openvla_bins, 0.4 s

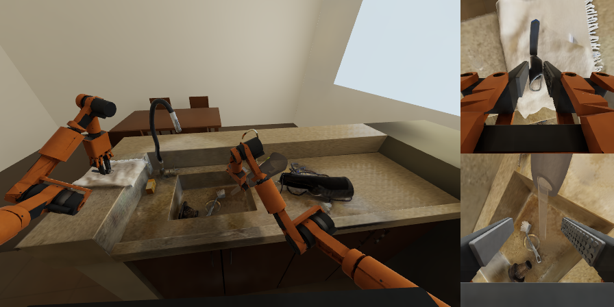R 37 151 776, 6 44 89, 65 66 -37, 72. L -584 75 698, -27 78 57, 12 -56 82, 24. Base. Camera 792, -1 -83 -56

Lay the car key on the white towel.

128 128 128 128 128 128 252 129 138 137 129 129 128 2 128 128 128
